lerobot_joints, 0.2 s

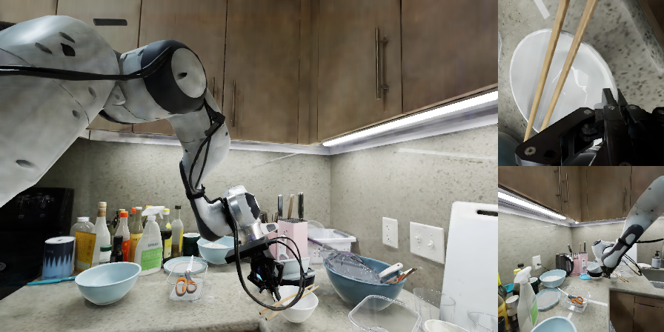R joints -4 30 -3 -108 -37 136 23, 624 -152 64, -1 -46 -89, 1 89 -46, 4. Camera -26 -315 405, 92 38 6, 38 -93 4
{"j1.pos": -3.9, "j2.pos": 30.0, "j3.pos": -2.7, "j4.pos": -108.2, "j5.pos": -37.4, "j6.pos": 135.6, "j7.pos": 22.9, "grip.pos": 5}

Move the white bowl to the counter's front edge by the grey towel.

{"j1.pos": -0.9, "j2.pos": 15.7, "j3.pos": -2.3, "j4.pos": -127.3, "j5.pos": -41.3, "j6.pos": 139.3, "j7.pos": 28.1, "grip.pos": 0}
